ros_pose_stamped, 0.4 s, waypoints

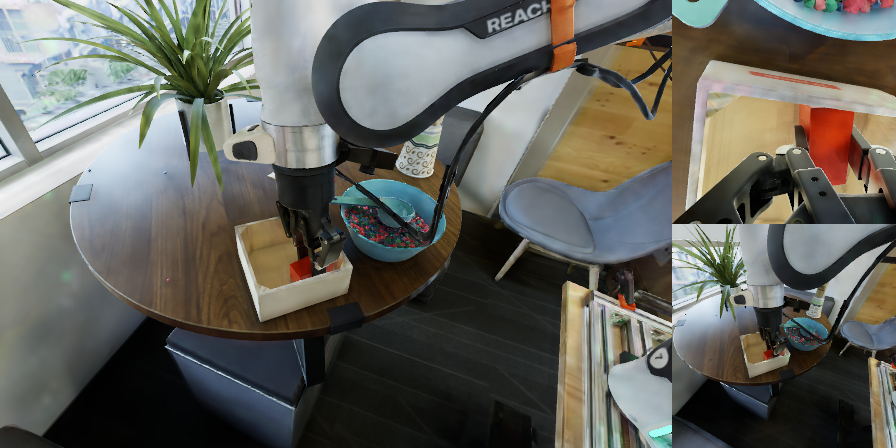R 585 246 27, -19 8 -98, -91 37 21, 32. Camera 424 514 401, 32 -66 -67, -85 -52 10
pose: {position: {x: 0.5845, y: 0.2461, z: 0.0274}, orientation: {x: 0.554, y: -0.826, z: -0.087, w: 0.056}}
gripper: {position: 0.0325}

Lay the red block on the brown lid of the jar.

pose: {position: {x: 0.6029, y: 0.2459, z: 0.1318}, orientation: {x: 0.533, y: -0.840, z: -0.090, w: 0.044}}
gripper: {position: 0.0000}
